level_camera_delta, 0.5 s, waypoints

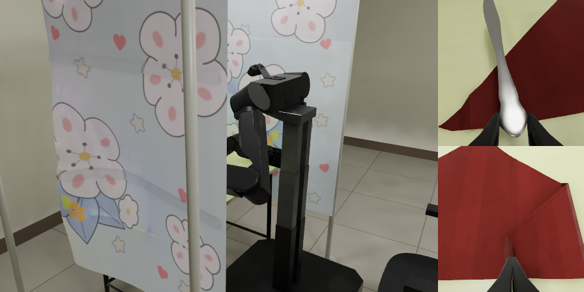R -30 701 1758, -62 66 43, 58 2 81, 0. L -213 710 1476, -55 61 58, 73 0 69, 25. Camera 795, 0 34 94, 100 0 0

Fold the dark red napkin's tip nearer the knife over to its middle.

R496538491502497498499 L500500500500500500475
